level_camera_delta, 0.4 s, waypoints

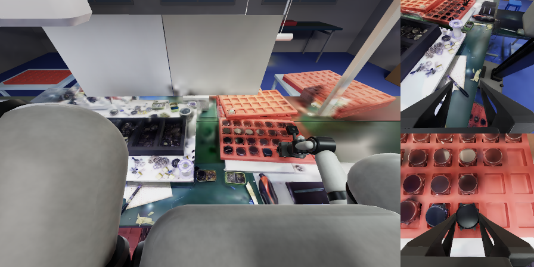R 417 576 432, 4 84 54, 100 0 -8, 45. L -303 464 165, 74 61 27, 35 -1 -94, 55. Base. Camera 635, 0 72 69, 100 0 0

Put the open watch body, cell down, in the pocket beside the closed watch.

R501509499500501500489 L500500500500500500501 B500500500
